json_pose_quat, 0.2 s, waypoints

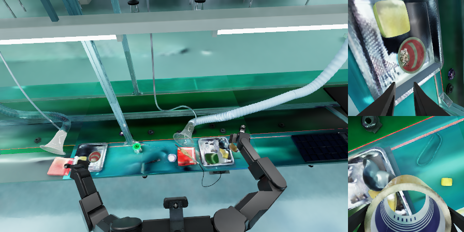R 542 -477 155, 31 -14 -94, -40 -92 0, 88. L 475 615 98, 64 11 -76, 76 -25 60, 23. Camera -55 2 1228, 63 -2 -77, -6 -100 -2
{"right": {"position": [0.542, -0.477, 0.155], "rotation": [0.037, 0.964, -0.200, 0.169], "gripper": 0.088}, "left": {"position": [0.475, 0.615, 0.098], "rotation": [0.169, 0.730, 0.588, 0.303], "gripper": 0.023}}

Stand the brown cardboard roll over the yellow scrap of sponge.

{"right": {"position": [0.528, -0.517, 0.149], "rotation": [0.045, 0.960, -0.225, 0.160], "gripper": 0.076}, "left": {"gripper": 0.024}}
